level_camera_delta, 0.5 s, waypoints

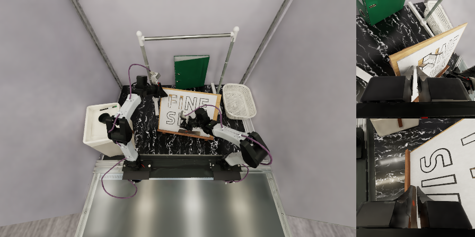R 5 806 420, -88 42 23, 21 -8 97, 7. L -105 705 619, 77 43 48, 64 -48 -60, 4. Camera 959, -2 86 51, 100 2 0

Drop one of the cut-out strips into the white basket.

R498483496499500499499 L494503499500497503501
